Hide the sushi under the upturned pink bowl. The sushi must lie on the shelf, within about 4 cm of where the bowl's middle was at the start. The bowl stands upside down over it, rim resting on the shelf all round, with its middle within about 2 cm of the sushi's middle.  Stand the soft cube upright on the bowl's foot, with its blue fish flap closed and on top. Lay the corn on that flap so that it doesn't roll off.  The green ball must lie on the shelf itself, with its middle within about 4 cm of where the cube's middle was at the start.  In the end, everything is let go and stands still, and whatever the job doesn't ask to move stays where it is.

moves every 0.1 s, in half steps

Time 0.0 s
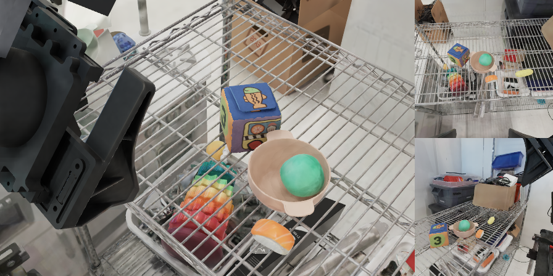C548 R480569310553568551569501427073

R517518515
R536536532
R551556545
R542556538
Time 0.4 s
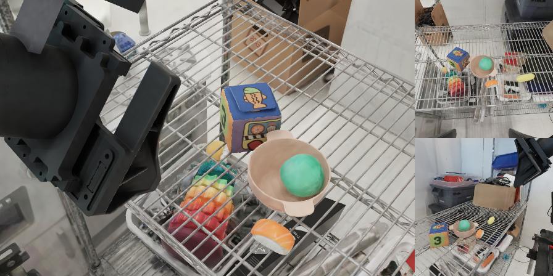C548 R483571313554566552569501427073

R540560536496500504500
R544560538
R553570545
R540560534
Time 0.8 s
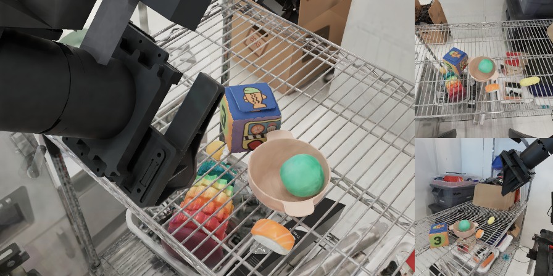C548 R491580320553568551569501427073

R542554534
R548548539500500500500
R559558547
R546550536
